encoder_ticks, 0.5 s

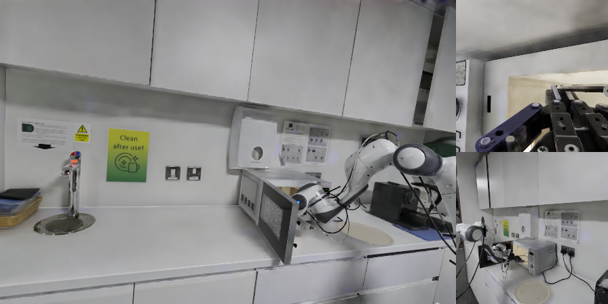R joints 1 27 13 -110 -96 126 130, 723 0 69, 62 -66 -43, 73 69 0, 6. Camera -113 967 491, 86 -51 -10, -50 -86 11
2056,2351,2191,794,950,3482,3526,6

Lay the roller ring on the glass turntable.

2054,2086,2197,457,931,3495,3633,0
